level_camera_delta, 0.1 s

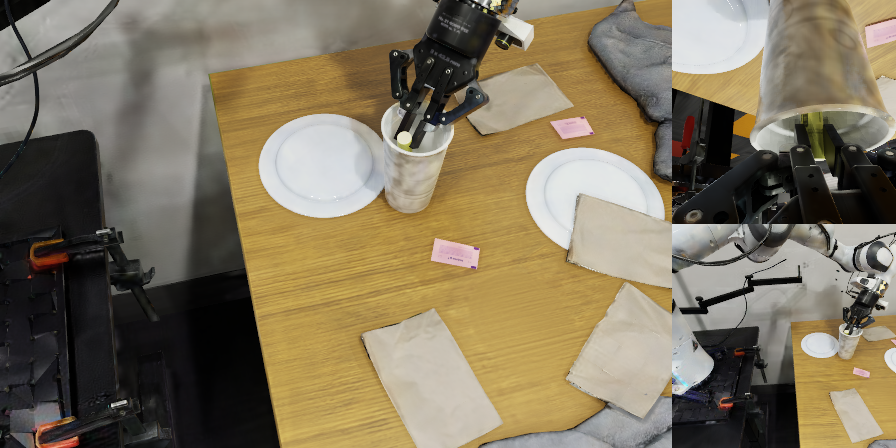R 91 671 563, -40 74 -53, 80 0 -60, 17. Camera 814, 0 84 54, 100 0 0

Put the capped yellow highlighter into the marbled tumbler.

R503504503502502499483
